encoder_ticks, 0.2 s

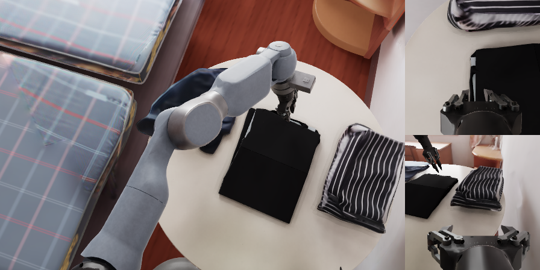R joints -117 71 69 136 25 -29 -31, 299 -329 110, 78 22 -58, 27 -96 0, 103. L joints 150 90 -77 -27 -62 11 63, 678 -6 55, 4 -31 -95, -100 3 -5, 34. Camera 93 42 1187, 33 15 -93, 42 -91 0
714,2856,2838,3591,2328,1721,1698,103,3752,3070,1168,1736,1339,2173,2762,34

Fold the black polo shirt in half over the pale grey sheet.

714,2856,2838,3591,2328,1721,1698,103,3689,3035,1163,1658,1335,2196,2766,36
